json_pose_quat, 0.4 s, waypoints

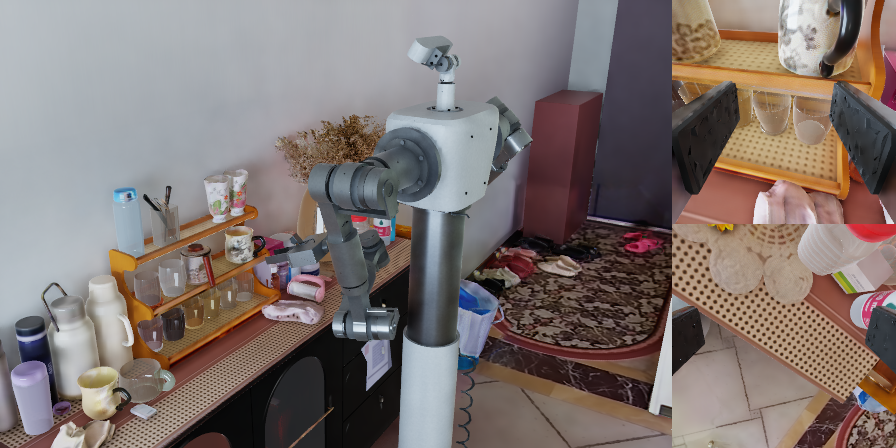R 401 -425 215, 26 2 -96, 62 -77 15, 94. L 475 122 194, 91 26 -32, 27 -96 -2, 51. Camera -710 1446 944, 55 -76 -34, -81 -59 0
{"right": {"position": [0.401, -0.425, 0.215], "rotation": [0.034, 0.931, 0.339, 0.129], "gripper": 0.094}, "left": {"position": [0.475, 0.122, 0.194], "rotation": [0.085, -0.805, -0.104, -0.578], "gripper": 0.051}}

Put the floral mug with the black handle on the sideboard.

{"right": {"position": [0.400, -0.427, 0.215], "rotation": [0.034, 0.932, 0.338, 0.128]}, "left": {"position": [0.468, 0.095, 0.200], "rotation": [0.118, -0.709, -0.109, -0.687], "gripper": 0.050}}
